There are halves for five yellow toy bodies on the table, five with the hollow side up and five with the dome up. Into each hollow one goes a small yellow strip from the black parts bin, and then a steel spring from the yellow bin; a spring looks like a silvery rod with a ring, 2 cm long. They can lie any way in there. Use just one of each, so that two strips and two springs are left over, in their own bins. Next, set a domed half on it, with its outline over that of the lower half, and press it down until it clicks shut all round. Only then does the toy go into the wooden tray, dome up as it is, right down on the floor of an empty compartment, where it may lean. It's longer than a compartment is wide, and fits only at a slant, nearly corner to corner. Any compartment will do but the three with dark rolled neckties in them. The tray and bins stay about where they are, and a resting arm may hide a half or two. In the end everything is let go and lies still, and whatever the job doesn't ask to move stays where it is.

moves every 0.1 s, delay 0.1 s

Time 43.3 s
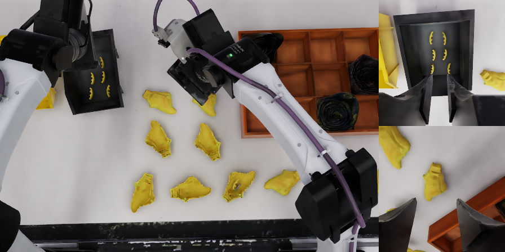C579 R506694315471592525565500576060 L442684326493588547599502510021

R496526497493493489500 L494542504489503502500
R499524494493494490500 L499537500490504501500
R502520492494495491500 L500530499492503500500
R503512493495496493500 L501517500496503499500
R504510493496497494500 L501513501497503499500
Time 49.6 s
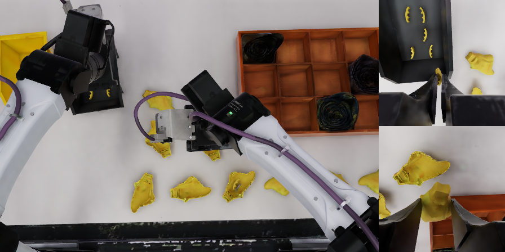C579 R515696286479597509491489599042 L454686314500590544599495510006

R495477470511467504490 L531488468503494492495
R496478470510468504490 L531487469503494492495
R497479470510468504490 L531488469503494493495
R497480470510468504490 L529490469502494493495
R497482468509468503490 L528492469502493494495
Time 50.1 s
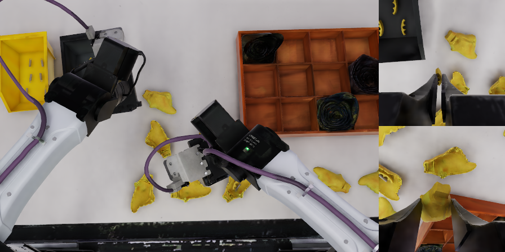C579 R518693275477597507459484590042 L467688303504591542599490513006

R498483467509468503490 L527493469501493494495
R500486466507468502490 L525498469500493496495
R503491464505468501490 L523502470499493497495
R504498466502470498490 L517508474497494499495
R503504469499473496490 L511513477496494501495
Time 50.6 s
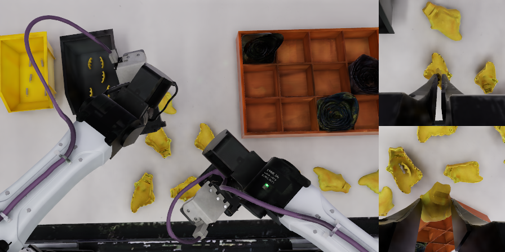C579 R521690265474596505435479572042 L478691293505592539598487517006

R502506472498477496490 L506517481495495503495
R501503479498483498490 L500514485496496504495
R501505483498488498490 L497512487497497504495
R500506486497491498490 L495509489497498504495
R499508487497492498490 L494509489497499504495
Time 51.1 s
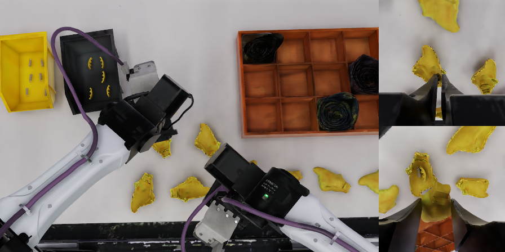C579 R523693259479598498419484557042 L483697289503594535597489522006

R499509487496493497490 L495509489497499504495
R500508487496494497490 L495508489497500504495
R499507488497494498490 L495507489498500504495
R499507488497494498490 L495507489498500504495
R499506488497494499490 L495506489498499504495
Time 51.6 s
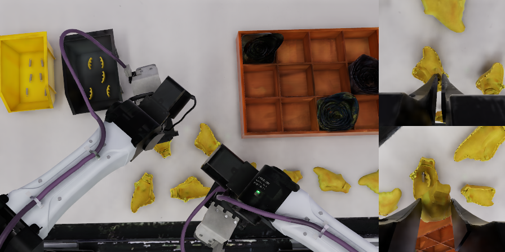C579 R524697257484599494417490555042 L483701288500595532597492523006

R498503489498495499490 L495503490498499503495
R498501491499495500490 L495500491
R497498492499495501490 L495498492
R497498492499496501490 L495497492
R497498492499496501490 L495497492
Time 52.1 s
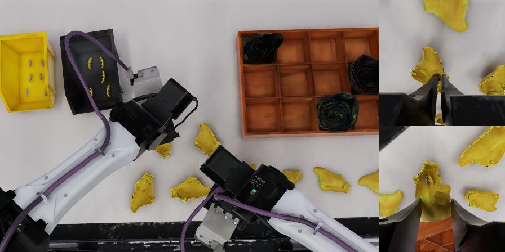C579 R524699257486599492416492554042 L483703288498595531597494524006

R497498492500496501490 L495497492
R498498493500496501490 L495496493
R499498495 L497495496
R500496498 L499493499
R500496499 L500493501
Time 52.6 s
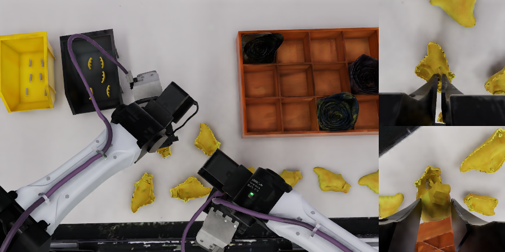C579 R523699255486599491414493551042 L482704285496596529597497524006

R500497499 L501494502
L501496502
hold
hold
hold
